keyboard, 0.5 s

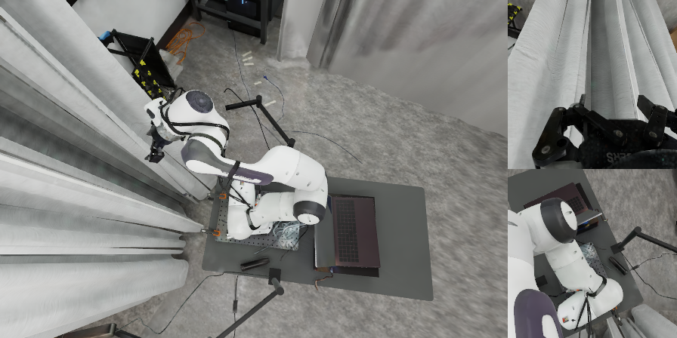R -366 806 340, -67 74 -5, 7 0 -100, 88. Camera 2228, 0 95 31, 100 0 0

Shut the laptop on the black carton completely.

> a25 f22 s159 i1 q24 l4
